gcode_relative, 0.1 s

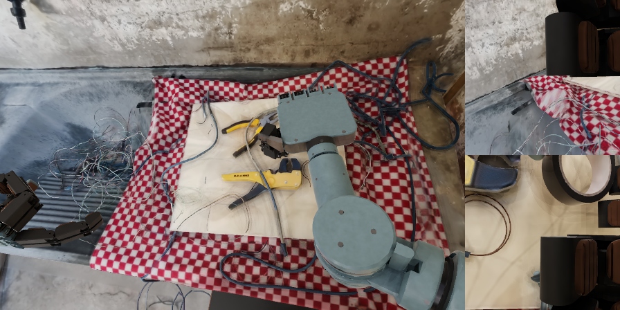R 543 -13 143, -11 2 -99, -97 22 11, 43, tips -72 -72 109, -84 -133 118, -56 -133 113, -14 -82 62, 5 -92 54. L 362 428 205, 93 2 -35, 2 -100 -2, 147, tips -81 47 121, -118 210 87, -92 222 82, -12 82 61, 8 92 52. Camera 292 -9 604, 39 21 -90, 16 -97 -16

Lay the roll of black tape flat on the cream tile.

T1 G91 G1 X-0.9 Y1.4 Z-0.6 A0.0 B0.0 C0.0 S26.9
